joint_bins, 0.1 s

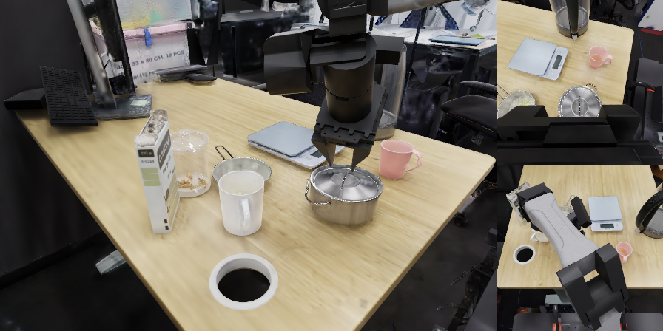R joints 32 119 108 -88 36 106, 353 142 109, 21 -56 -80, -94 -33 -2, 31. Camera 131 534 348, 65 -58 -49, -67 -74 -2

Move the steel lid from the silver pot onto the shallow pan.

128 128 128 128 128 128 110
